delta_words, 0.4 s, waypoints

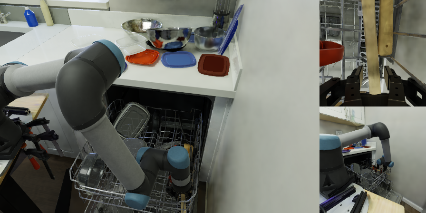R 95 878 421, 12 99 -5, 98 -12 -12, 34. Camera 521, 0 65 76, 100 1 0

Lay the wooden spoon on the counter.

R right 1 down 6 near 1 tipright 1 open 1
